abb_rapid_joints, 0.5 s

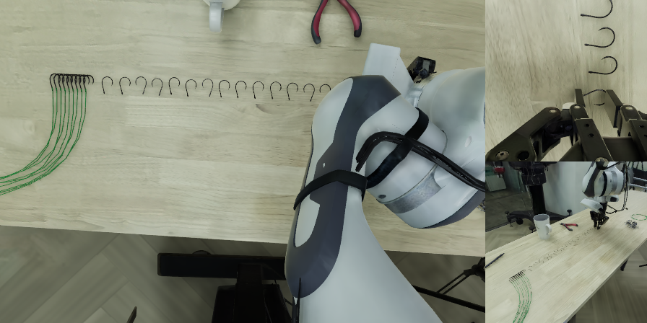R joints -1 58 -22 -90 31 142 64, 633 -244 17, 1 0 -100, 98 -21 1, 28. Camera 645 -10 751, -15 2 -99, 1 -100 -2
MoveAbsJ [-1.4,57.6,-22.2,-89.9,30.9,142.4,63.7], vmax, fine, tool0;
g_MoveTo 27.9;

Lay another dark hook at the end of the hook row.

MoveAbsJ [-0.9,59.2,-22.8,-86.8,30.5,140.4,66.3], vmax, fine, tool0;
g_MoveTo 0.3;
